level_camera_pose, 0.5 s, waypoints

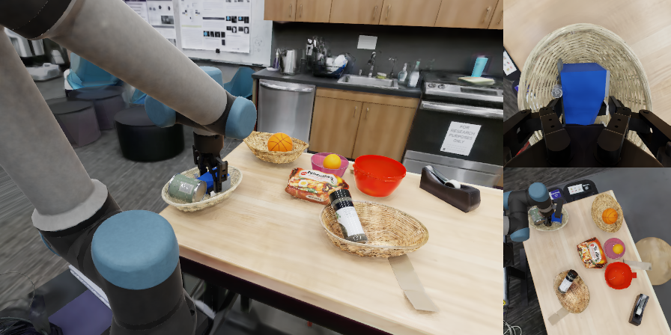R -107 421 683, -2 100 2, 63 3 -78, 62. Camera 467, 1 48 88, 100 -2 0
R473605421498600502563503422062

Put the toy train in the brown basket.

R477600425498600502563503422022
